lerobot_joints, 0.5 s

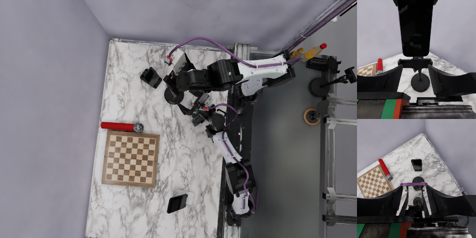R joints 17 86 103 -61 34 34, 370 -276 336, 72 -36 -59, -50 -87 -8, 71. L joints -68 135 88 63 -36 12, 331 -237 194, 83 -51 21, -51 -86 -6, 78. Camera 333 -54 1054, 1 -8 -100, -100 -8 0
{"right_j1.pos": 16.6, "right_j2.pos": 86.1, "right_j3.pos": 102.6, "right_j4.pos": -61.4, "right_j5.pos": 33.8, "right_j6.pos": 34.5, "right_grip.pos": 82, "left_j1.pos": -68.2, "left_j2.pos": 135.2, "left_j3.pos": 87.5, "left_j4.pos": 62.9, "left_j5.pos": -35.9, "left_j6.pos": 12.5, "left_grip.pos": 90}

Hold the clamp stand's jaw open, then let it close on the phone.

{"right_j1.pos": 19.6, "right_j2.pos": 83.9, "right_j3.pos": 93.6, "right_j4.pos": -56.7, "right_j5.pos": 38.3, "right_j6.pos": 37.8, "right_grip.pos": 34, "left_j1.pos": -68.2, "left_j2.pos": 135.2, "left_j3.pos": 87.5, "left_j4.pos": 62.8, "left_j5.pos": -35.9, "left_j6.pos": 12.5, "left_grip.pos": 99}
